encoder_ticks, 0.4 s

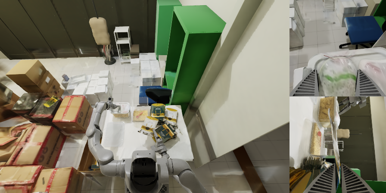R joints -96 -36 -25 -127 -78 -22 -16, 394 -92 174, 95 31 -9, 9 3 100, 11. L joints -10 45 52 -56 -59 57 -10, 745 356 142, 54 -15 -83, -17 -98 6, 92. Camera -113 -15 1388, 63 0 -78, -2 -100 -2
954,1635,1766,608,1161,1799,1869,11,1936,2555,2638,1409,1375,2693,1936,92

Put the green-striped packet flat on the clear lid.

971,1704,1678,627,1065,1761,1892,10,1936,2555,2638,1409,1375,2693,1936,93
